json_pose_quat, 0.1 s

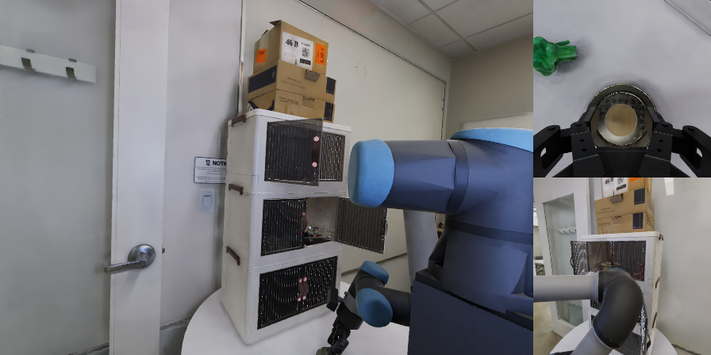R 352 -70 67, 27 26 -93, 67 -74 -1, 49. Camera -107 452 626, 87 -49 -4, -49 -87 5
{"arm": {"position": [0.352, -0.070, 0.067], "rotation": [0.072, -0.916, -0.352, -0.177], "gripper": 0.049}}

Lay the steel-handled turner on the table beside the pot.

{"arm": {"position": [0.355, -0.079, 0.162], "rotation": [0.077, -0.924, -0.335, -0.165]}}
